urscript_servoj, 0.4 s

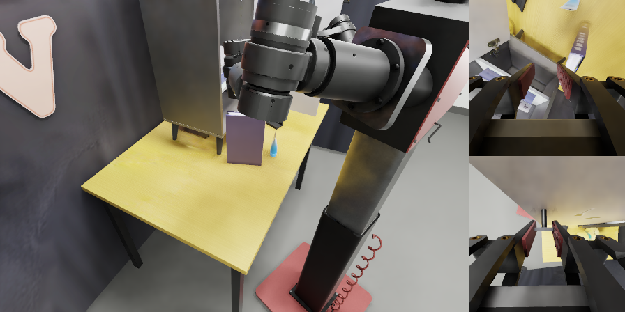R joints -53 26 111 -102 116 128 -45, 380 -342 566, -11 32 -94, 95 31 0, 29. L joints 5 104 -15 -84 -43 111 20, 398 -18 349, 60 8 -80, -62 68 -40, 41. Camera -227 733 855, 56 -51 -66, -67 -74 0
servoj([-0.9239, 0.4457, 1.9353, -1.7734, 2.0176, 2.2412, -0.7903]) # right
rq_move(168) # right
servoj([0.0846, 1.8127, -0.2666, -1.4596, -0.7544, 1.9445, 0.3458]) # left
rq_move(132) # left

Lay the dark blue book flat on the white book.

rq_move(201) # right
servoj([0.0516, 1.8742, -0.2655, -1.1946, -1.0012, 1.9275, 0.5806]) # left
rq_move(19) # left
